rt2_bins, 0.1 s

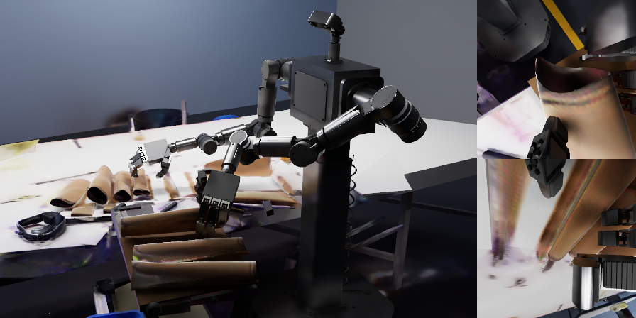R 576 -566 -34, 9 -39 -92, -89 38 -24, 70, tips -60 -54 144, -82 -138 145, -54 -151 141, -6 -90 64. L 524 156 73, 16 -55 -82, 11 84 -54, 57, tips -57 79 131, -74 155 130, -43 162 129, -11 105 32. Camera 946 1615 822, -32 -88 -34, -94 34 0

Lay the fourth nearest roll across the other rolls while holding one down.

0 126 128 129 128 128 128 112 128 128 128 128 128 128 128 128 128 128 128 128 128 128 128 128 128 128 251 128 128 128 128 128 128 128 128 128 128 128 128
